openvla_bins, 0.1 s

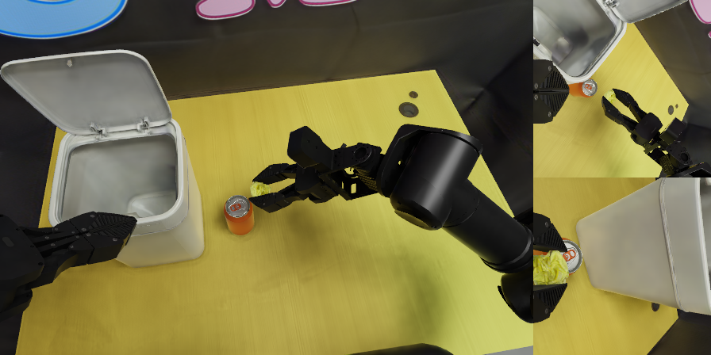R -16 29 685, -73 21 65, 16 -87 46, 38. L -182 66 420, 44 -10 89, 75 58 -31, 0. Camera 788, 0 -47 -88

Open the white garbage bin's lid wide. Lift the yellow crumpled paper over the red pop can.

120 131 129 128 128 126 24 128 128 128 128 128 128 0
